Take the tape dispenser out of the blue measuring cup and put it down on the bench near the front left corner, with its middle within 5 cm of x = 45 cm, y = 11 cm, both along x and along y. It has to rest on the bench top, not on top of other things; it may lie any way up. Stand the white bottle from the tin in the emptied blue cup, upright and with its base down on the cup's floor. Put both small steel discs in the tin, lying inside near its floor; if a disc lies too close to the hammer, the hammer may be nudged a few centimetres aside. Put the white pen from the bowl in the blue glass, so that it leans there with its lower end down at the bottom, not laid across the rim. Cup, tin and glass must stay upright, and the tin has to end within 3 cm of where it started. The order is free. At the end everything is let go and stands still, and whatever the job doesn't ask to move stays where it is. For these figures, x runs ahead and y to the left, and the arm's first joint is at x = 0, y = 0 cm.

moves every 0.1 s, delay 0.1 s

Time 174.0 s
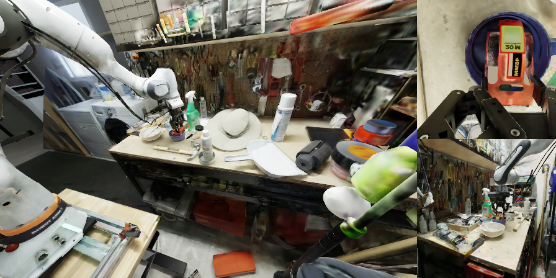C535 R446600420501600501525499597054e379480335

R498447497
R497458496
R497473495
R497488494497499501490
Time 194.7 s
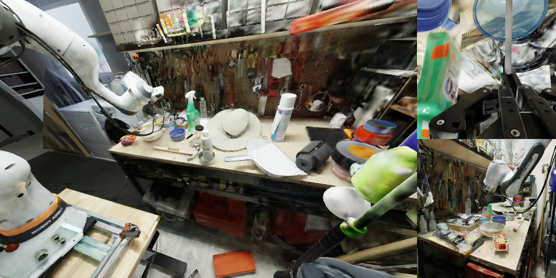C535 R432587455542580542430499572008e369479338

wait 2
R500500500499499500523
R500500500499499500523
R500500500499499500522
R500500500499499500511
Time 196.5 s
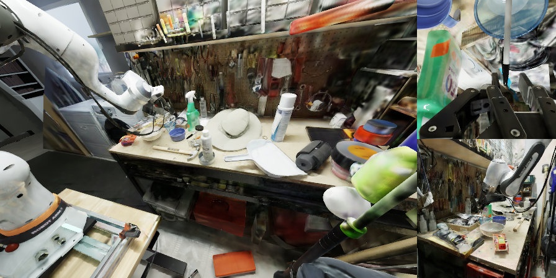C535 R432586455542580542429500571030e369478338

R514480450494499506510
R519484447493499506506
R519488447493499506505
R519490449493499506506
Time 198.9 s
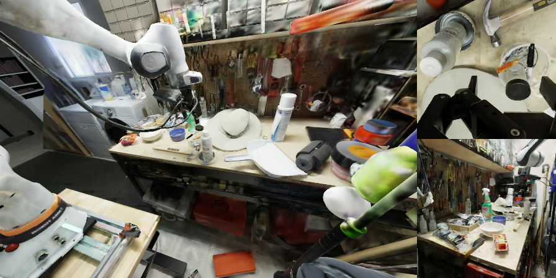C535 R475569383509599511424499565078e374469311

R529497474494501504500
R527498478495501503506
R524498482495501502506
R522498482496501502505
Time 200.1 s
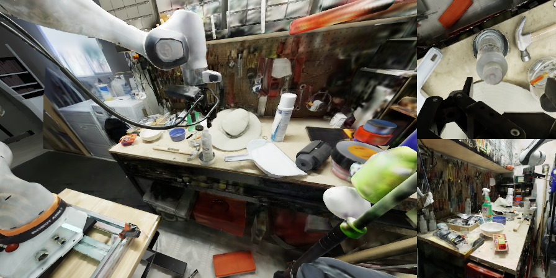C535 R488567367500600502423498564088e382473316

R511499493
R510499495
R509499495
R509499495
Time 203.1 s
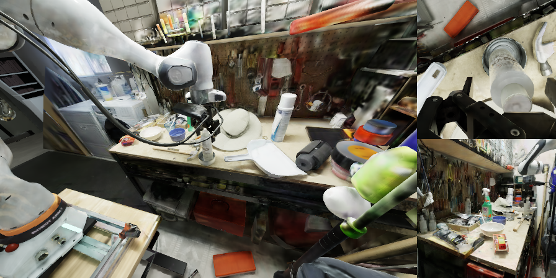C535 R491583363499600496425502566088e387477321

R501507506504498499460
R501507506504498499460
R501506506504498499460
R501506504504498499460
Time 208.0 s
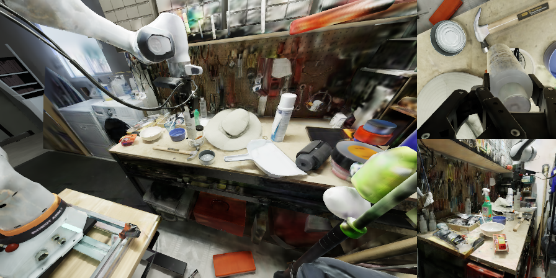C535 R469563389500600500423500564050e376471318

R465498532
R465500532
R466502532
R466504533501499500490
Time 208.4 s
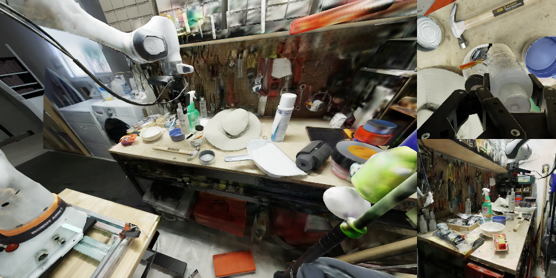C535 R459562400500600500422500563050e374471319

R468506533
R470511533
R472516534
R474520535
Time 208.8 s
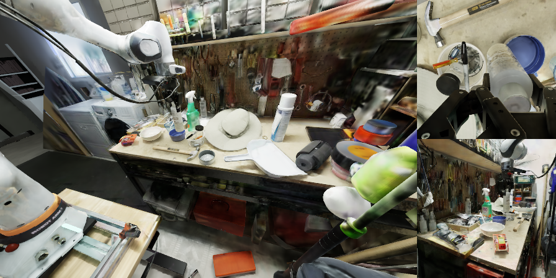C535 R449563409499600499422500562050e372471320

R479529533501499499490
R484535530
R491531522
R497531515
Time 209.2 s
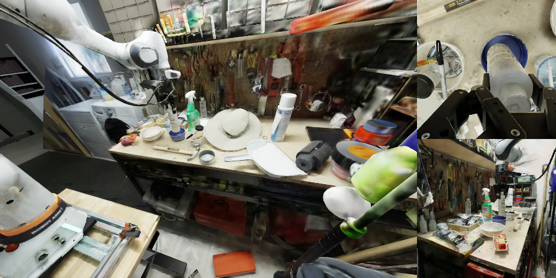C535 R441568417499600499421500562050e372472324

R501528510
R502526508
R501524508
R501519508
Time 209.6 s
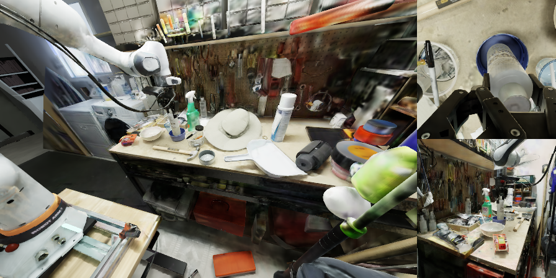C535 R440576419500600498421501561050e373474327

R500517508
R500515507
R500515507
R500515507
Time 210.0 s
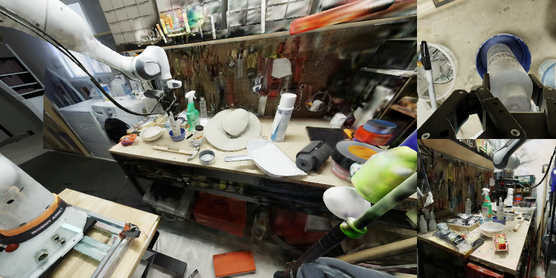C535 R440580419500600498421501561050e373474328

R500516507
R500514507
R500511507
R500508507
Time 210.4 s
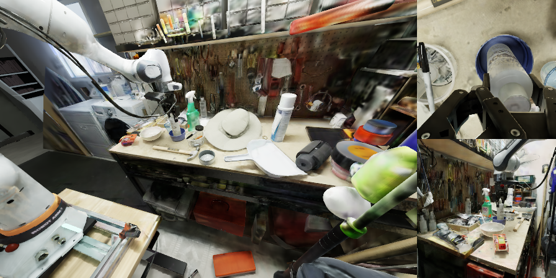C535 R440583419500600498421501561050e374475329

R500506507
R500505507
R500505506
R500504504
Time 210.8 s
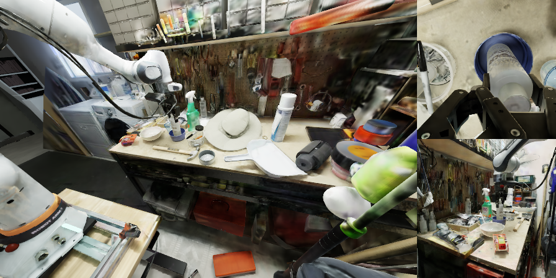C535 R440583420500600499421501561050e374475329

R501503502
hold
hold
hold
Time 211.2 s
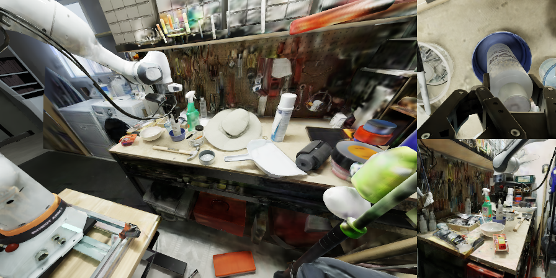C535 R440584421500600500421500562050e374475330

hold
hold
R500501500500499500533
R500500500500499500533
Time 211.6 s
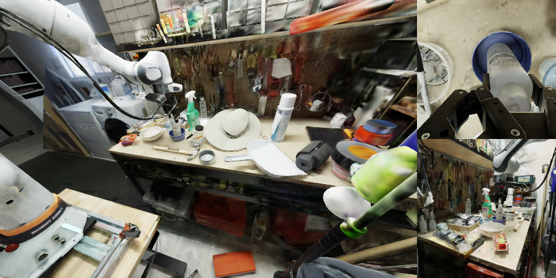C535 R440584421500600500422500562050e374475330

R492500489500499500533
R483500477499499500524
R472500472499499500510
R463497469
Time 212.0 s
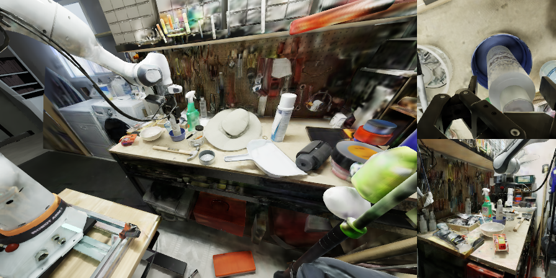C535 R439586419499600500421499562080e374475329

R456497482500499499485
R453499495500500499490
R454501504500500498492
R458505513499500498491
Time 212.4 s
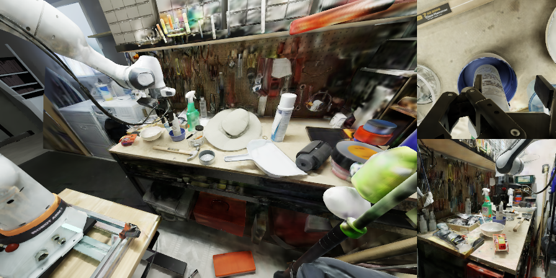C535 R428588417498600501421498561067e370472325

R462507519499501498490
R467507521498501497490
R472508526498501497489
R475510531498501497490
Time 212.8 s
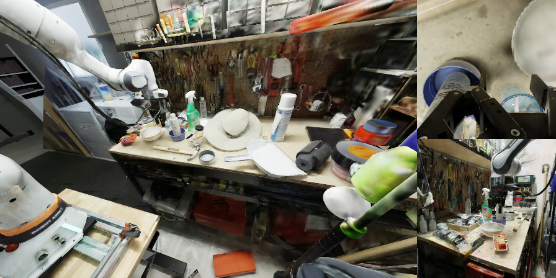C535 R415591423498600502420497561056e368473327

R479509534498501497493
R482509539498501497491
R484509541498500497491
R486508541498500497492
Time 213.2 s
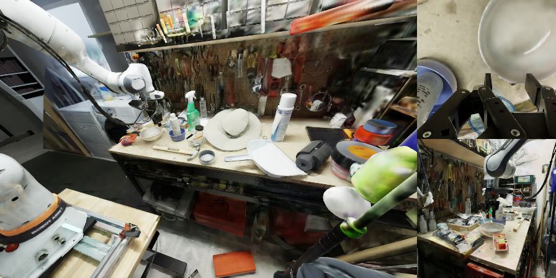C535 R407594431498600502421497561046e368475331

R492505531498501497500
R494504527498501498490
R496502523498501498490
R496501520497501498493
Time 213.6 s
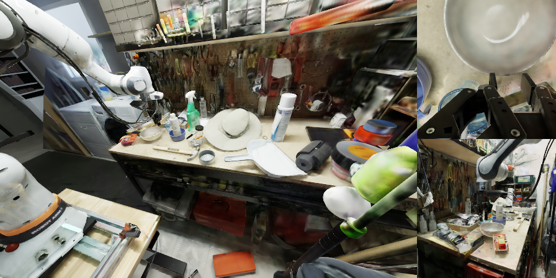C535 R402597442498600502420497560032e368479339

R496500518497501498500
R495499515497501498500
R496499512497501498500
R497498509496501498500
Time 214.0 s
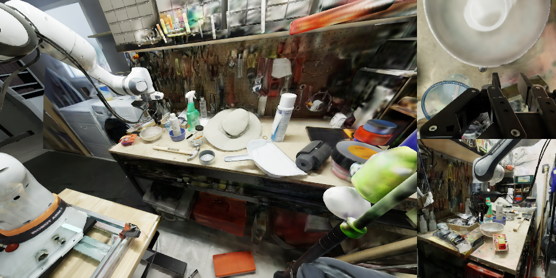C535 R401598447498600503420497560029e368481342

R497498508496501498500
R497497507496501498500
R497497506496501498500
R498496503496501498500
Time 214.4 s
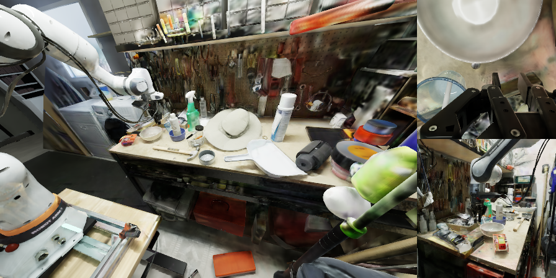C535 R400599450498600503420496560029e368483345

R499496501496500498500
R500495499496500498500
R501495498496500498500
R501495497496501498500
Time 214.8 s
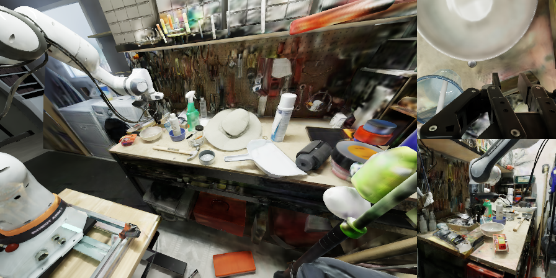C535 R399600452498600504420496560029e368483346

R501495497496501498500
R501495498496501498500
R501497498497500498500
R502499499
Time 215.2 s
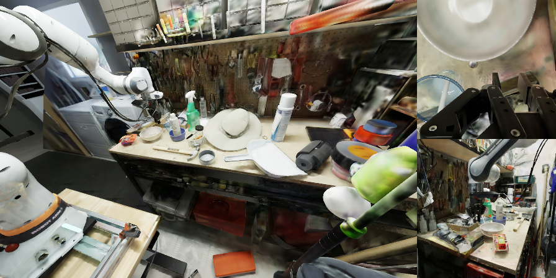C535 R399598451499600501421499561029e368484346

R502501499
R502501499
hold
hold
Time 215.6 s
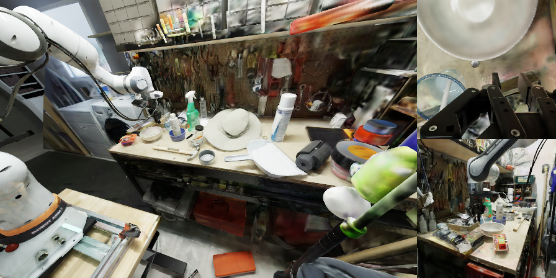C535 R399598451500600500421500561029e368484346

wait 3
R499515499
R499530499
R499537499
R499537500
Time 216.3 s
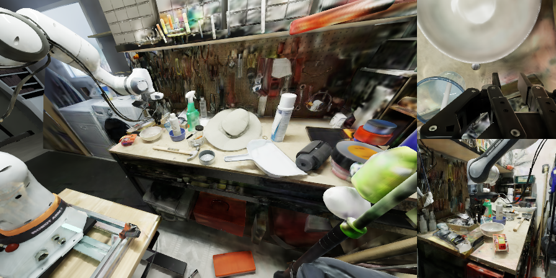C535 R399600451500600499421501561029e368484347

R499533500
R499523501
R499515501503500500500
R500508498503505500500
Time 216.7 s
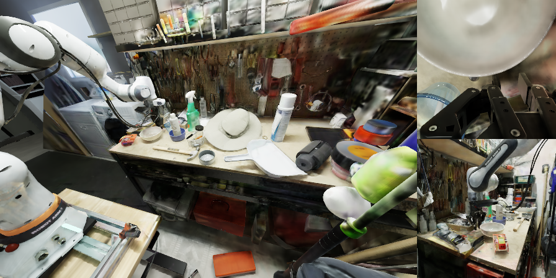C535 R399611450500600497420502561029e369488351

R500504496503510500500
R502502494503514500500
R503502492503516500500
R503501491503516501500
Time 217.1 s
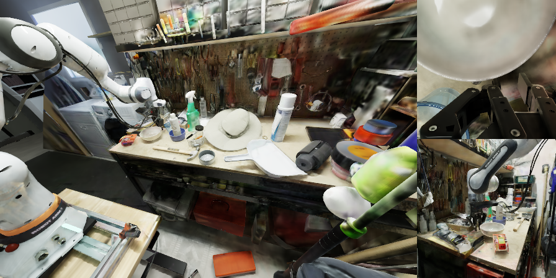C535 R400612450501600497426502567029e369489352

R503500491503516501500
R503499491504515501500
R503498491504514501500
R502497491504513501500
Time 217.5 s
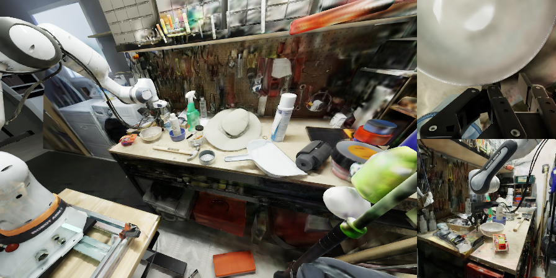C535 R402613449501600497435503576029e369489352

R503497490503513502500
R503496490503512502500
R503496490503511502500
R502496489503509501500
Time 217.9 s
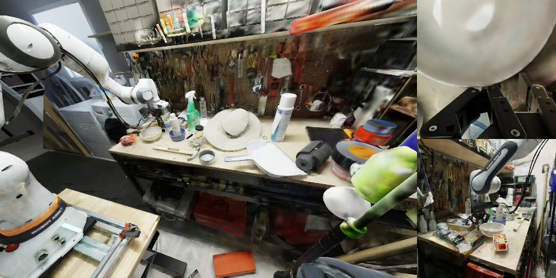C535 R405613447501600497445503584029e369489351

R500496488503508501500
R499496488503507502500
R499496488504506502500
R498497490504504502500
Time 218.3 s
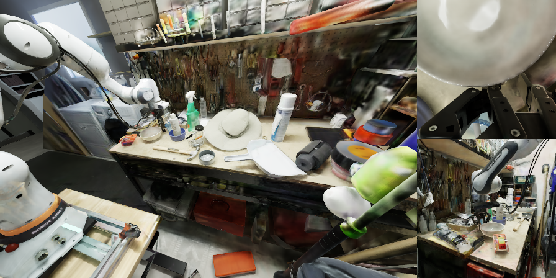C535 R407613446501600497451504587029e369488351

R497497492504503502500
R495498493504502502500
R495499495503502502500
R495500495503502501500
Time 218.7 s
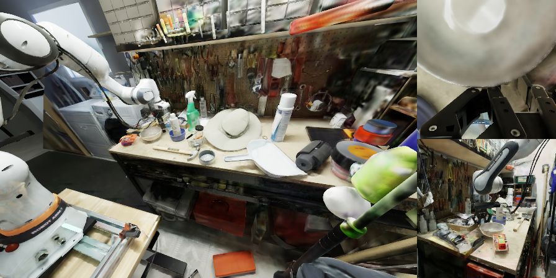C535 R408614445501600497452503588029e369488350

R495500495503502501500
R495501496503501501500
R496502496503501501500
R496502496503501501500
R496502496503501501500
R496502496503501502500
R496501496503501502500
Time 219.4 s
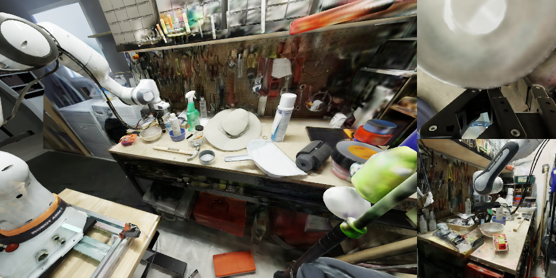C535 R408614444501600497453503588029e369488350

R496501496503501502500
R496501495
R496500495
R497500496
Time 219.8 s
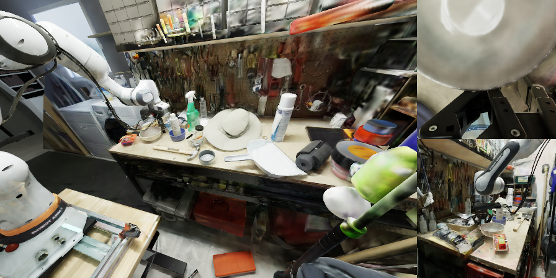C535 R407614444501600500454500589029e369487350

R498500497
hold
hold
hold
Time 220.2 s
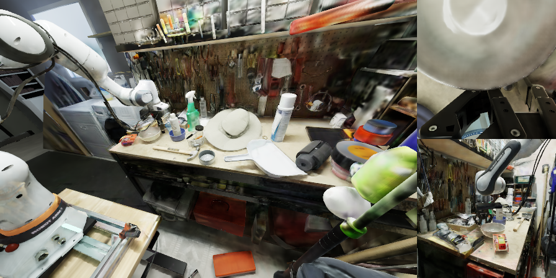C535 R407614443500600500454500589029e369486349

hold
R501500502
R502500503
R503500503
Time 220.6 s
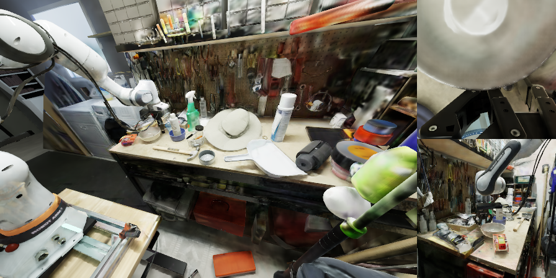C535 R407614443500600500454500589029e369486349

R503501503
R503501503500500500472
R503501503500500499472
R503501503500500499474
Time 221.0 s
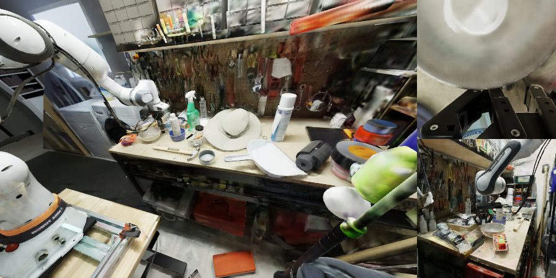C535 R407614443499600500454499589021e369486349

R502501503499500499485
R503501503499500499488
R503501503499500499488
R503501503499500499488
R503501503
R503501503
R502501502
